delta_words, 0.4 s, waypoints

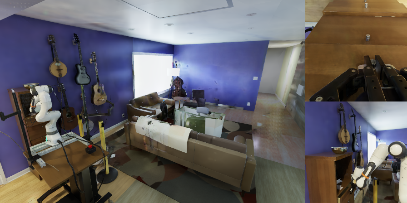R -1668 862 2020, -26 93 24, -54 7 -84, 12. Camera 1016, 0 28 96, 100 0 0

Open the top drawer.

R right 116 down 1 near 73 tipnear 6 tipright 7 close 12
